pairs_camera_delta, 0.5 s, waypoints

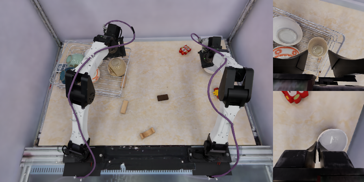R 404 -155 1104, 7 -9 99, 98 -20 -8, 5. L -124 -198 1054, -3 -9 99, 98 -19 2, 76. Camera 957, -3 -48 -88

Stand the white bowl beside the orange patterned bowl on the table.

R: position x=+6 y=+16 z=+5 rotation rx=-2.1 ry=+0.8 rz=-0.4 grip=-5 | L: position x=-1 y=+13 z=+9 rotation rx=-1.7 ry=-1.0 rz=+0.7 grip=+1
